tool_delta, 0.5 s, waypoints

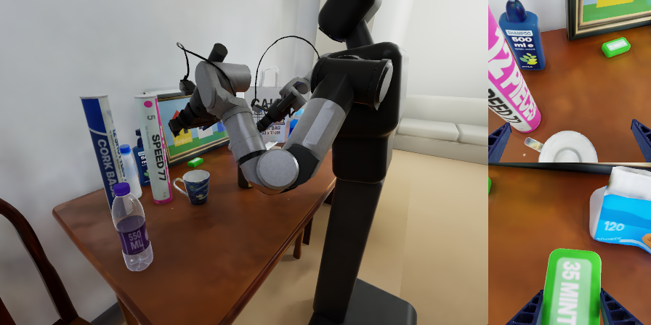R 51 342 1129, -63 69 34, 48 0 88, 47. L -183 205 732, -49 60 64, 78 -4 63, 103. Camera 476, 0 40 92, 100 0 0

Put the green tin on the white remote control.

R440525444510500491457
